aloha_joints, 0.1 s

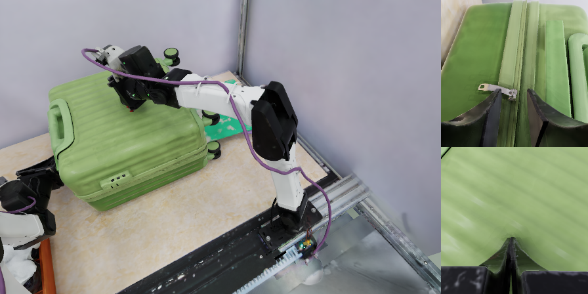R joints 32 111 103 -16 2 -2, 497 -5 270, 79 46 -41, 52 -86 2, 0. L joints 1 117 45 66 15 -88, 505 242 125, 97 -23 -11, 11 -3 99, 28. Camera -114 3 753, 52 -29 -80, -49 -87 0
[0.026, 2.035, 0.786, 1.151, 0.261, -1.543, 0.32, 0.561, 1.936, 1.806, -0.271, 0.032, -0.030, 0.00]

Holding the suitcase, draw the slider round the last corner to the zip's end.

[0.017, 2.034, 0.783, 1.143, 0.253, -1.545, 0.26, 0.573, 1.949, 1.810, -0.314, 0.015, -0.025, 0.00]
